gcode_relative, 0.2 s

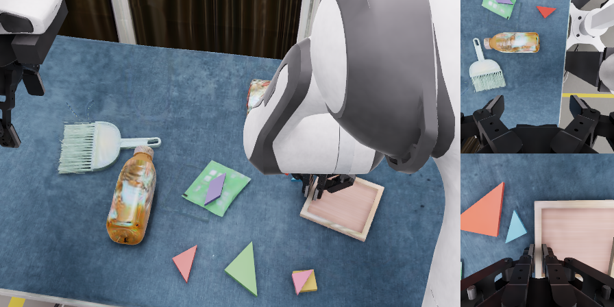R 452 -140 22, 0 1 -100, -29 -96 -1, 9. L 321 254 296, -4 -2 -100, -100 -5 4, 85. Camera -90 -79 820, 60 10 -80, 16 -99 0

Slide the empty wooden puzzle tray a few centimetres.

T1 G91 G1 X0.0 Y-6.7 Z2.6 A0.0 B0.0 C0.0 S0.0
T2 G91 G1 X0.0 Y0.0 Z0.0 A0.0 B0.0 C0.0 S85.0
